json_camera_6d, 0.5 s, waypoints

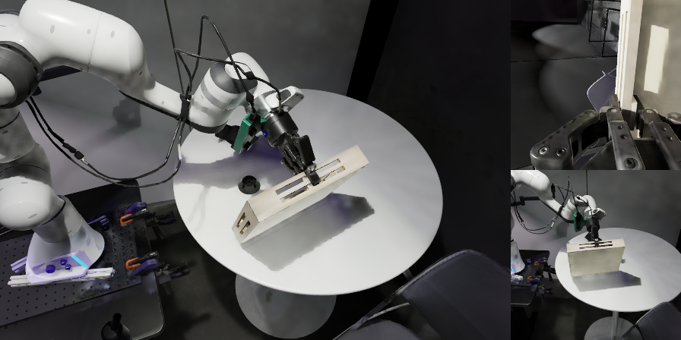R 125 23 702, 50 84 -23, -19 36 91, 15. Camera 837, 0 -66 -75
{"arm": {"position": [0.125, 0.023, 0.702], "rotation": [-0.846, 0.409, -0.342, -0.193, 0.362, 0.912], "gripper": 0.015}}

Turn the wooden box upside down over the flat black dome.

{"arm": {"position": [0.095, -0.021, 0.734], "rotation": [-0.767, 0.482, -0.424, -0.046, 0.617, 0.786], "gripper": 0.000}}
